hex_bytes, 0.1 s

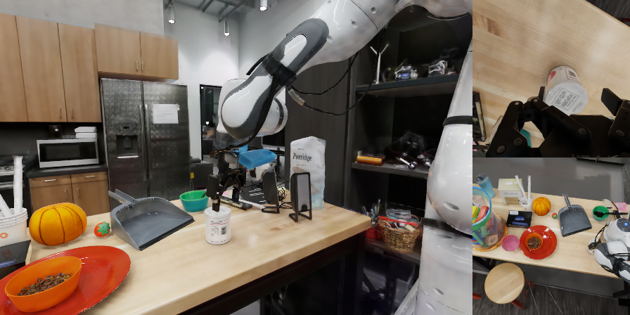R -32 235 635, -11 99 7, -57 -1 -82, 88. Camera 344, 0 15 99, 100 1 0

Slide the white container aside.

800800800800800800000
